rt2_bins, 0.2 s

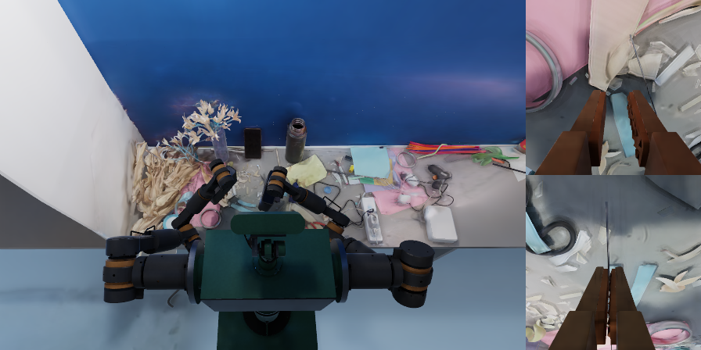R 364 9 65, 5 21 -98, -97 25 0, 1. L 386 177 76, 7 2 -100, 79 -61 4, 12. Camera -186 5 1266, 49 1 -87, 0 -100 -1

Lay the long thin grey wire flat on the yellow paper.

0 128 128 128 128 128 128 255 127 128 128 126 127 119 213
